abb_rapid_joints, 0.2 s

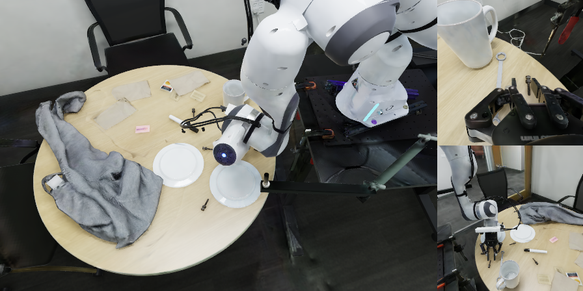R joints 26 56 -15 -124 -30 137 -12, 324 -75 41, -42 -65 -64, -82 57 -3, 35. Camera 546 524 925, -9 -53 -85, -99 16 0
MoveAbsJ [25.6,56.0,-14.9,-124.2,-30.1,136.9,-12.4], vmax, fine, tool0;
g_MoveTo 34.6;

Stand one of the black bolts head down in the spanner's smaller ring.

MoveAbsJ [24.5,57.0,-13.2,-122.7,-27.6,133.6,-13.4], vmax, fine, tool0;
g_MoveTo 34.0;
